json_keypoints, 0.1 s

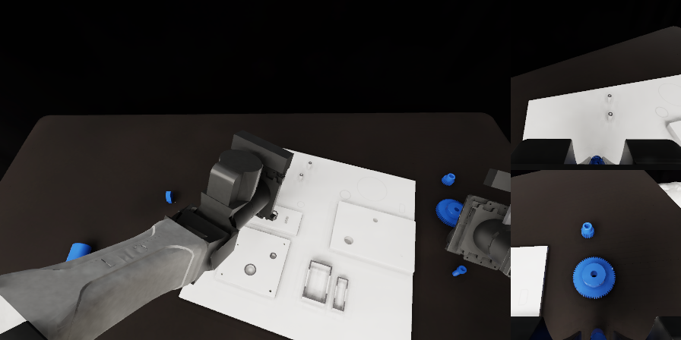R 398 -412 29, 65 -27 -71, -38 -93 0, 36. L 499 -67 51, 76 -49 -44, -54 -84 1, 11. Camera 175 -36 559, 59 0 -80, 0 -100 -1
{"right": {"points": [319.7, -380.0, 114.4, 408.7, -386.1, 29.4, 387.7, -437.7, 29.4]}, "left": {"points": [408.7, -8.5, 103.7, 491.2, -80.0, 51.5, 507.6, -54.2, 51.2]}}

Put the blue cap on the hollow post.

{"right": {"points": [319.7, -380.0, 114.4, 408.7, -386.1, 29.5, 387.8, -437.5, 29.4]}, "left": {"points": [408.1, -7.6, 99.7, 494.0, -73.7, 47.1, 504.6, -56.7, 47.0]}}
